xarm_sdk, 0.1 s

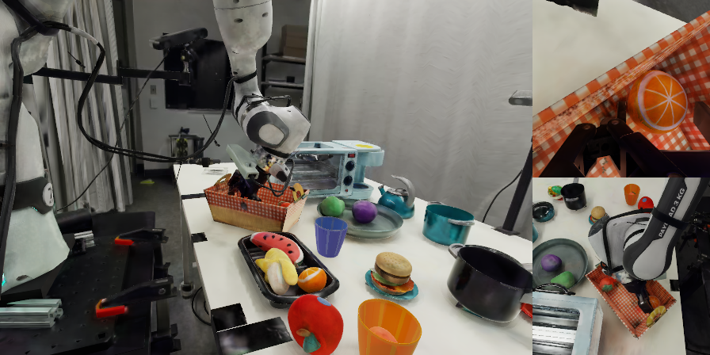R 408 258 38, -48 30 -83, -14 90 40, 65. Camera 216 -486 349, 36 89 -27, 93 -36 5
arm.set_servo_cartesian([407.8, 258.3, 38.0, 153.9, -22.9, -160.5])
arm.set_gripper_position(626)

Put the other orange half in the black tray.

arm.set_servo_cartesian([408.9, 258.5, 37.4, 153.9, -22.9, -160.6])
arm.set_gripper_position(233)
